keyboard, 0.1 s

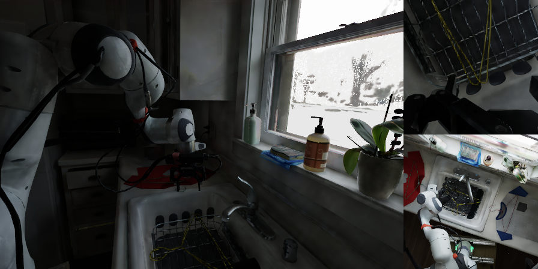R -40 417 762, 11 99 -10, -99 12 11, 88. Camera 517, 1 22 98, 100 -3 0

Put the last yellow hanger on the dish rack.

> f1 x1
